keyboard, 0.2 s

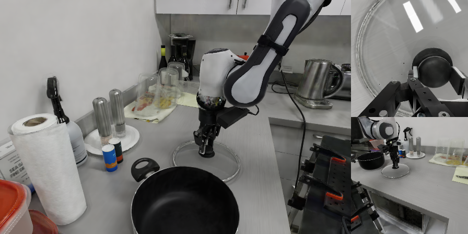R 118 430 575, 0 100 -3, -72 -2 -70, 46. Camera 486, 1 47 88, 100 -1 0

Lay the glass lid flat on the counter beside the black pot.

> d1 x40
